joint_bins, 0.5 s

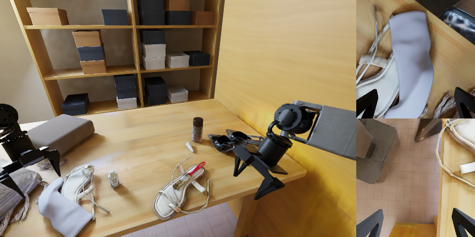R joints -88 -60 88 112 -29 -26 76, 486 -135 133, -16 42 -89, 93 37 1, 80. L joints 90 78 -92 -91 26 -20 99, 503 451 117, -26 -33 -91, -82 58 2, 89. Torso joints -491. Base. Camera 148 58 530, 87 0 -49, 0 -100 0

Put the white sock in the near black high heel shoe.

129 110 126 145 123 117 122 226 128 128 128 128 128 128 128 255 128 128 128 128
